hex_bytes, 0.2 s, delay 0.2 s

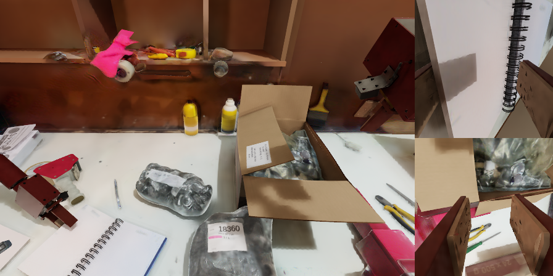R 291 161 322, 2 94 35, 7 -35 93, 27. L -379 489 330, 68 69 -26, 65 -72 -24, 51. Base. Camera 535, 0 54 84, 100 -1 0

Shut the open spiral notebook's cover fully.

800800800800800800A627FC9F88169ED8047ED53F800800800
